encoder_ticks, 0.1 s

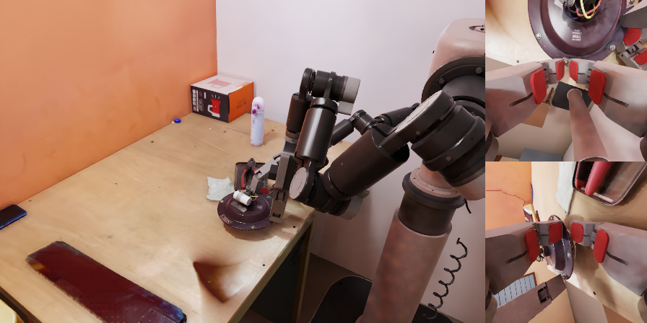R joints -87 116 -151 66 -24 -32 -75, 475 179 42, 49 71 -50, -28 -42 -86, 9. L joints -121 -95 149 -116 -25 132 -95, 356 252 59, 10 2 -99, 31 -95 1, 19. Camera 9 976 752, 46 -71 -54, -84 -55 1
1059,3369,327,2794,1777,1688,1195,9,666,963,3746,732,1760,3545,970,19

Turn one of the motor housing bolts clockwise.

1059,3369,327,2794,1777,1688,1195,9,681,946,3735,741,1790,3554,994,20
